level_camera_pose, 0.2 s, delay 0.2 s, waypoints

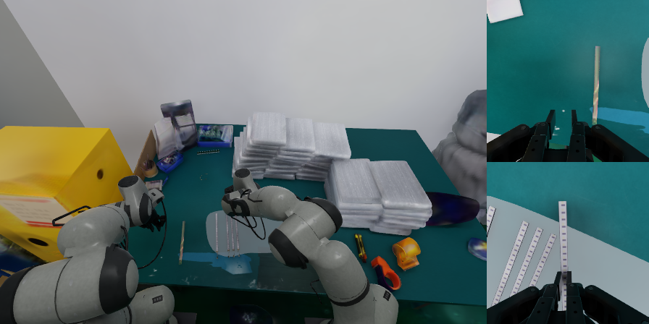R -15 1106 656, 0 100 1, 86 -1 52, 10. L -421 979 512, 0 100 0, 99 0 10, 26. Camera 1153, -1 72 69, 100 1 0
R496776414500600501586499552010 L395745378500600500599500510026

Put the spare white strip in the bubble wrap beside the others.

R483777406500600501594500533000 L395745378500600501600500510026
